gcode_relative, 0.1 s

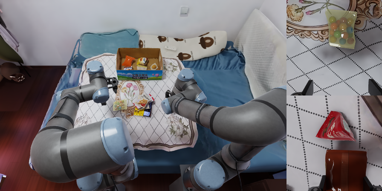R 456 -178 45, 4 8 -100, -61 -79 -9, 58. L 460 267 127, 9 7 -99, -98 -17 -10, 87. Camera -102 20 988, 56 0 -83, -2 -100 -1

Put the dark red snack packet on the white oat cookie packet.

T1 G91 G1 X1.8 Y13.5 Z13.7 A-0.4 B-0.1 C1.1 S57.2
T2 G91 G1 X0.0 Y0.0 Z0.0 A0.0 B0.0 C0.0 S87.4
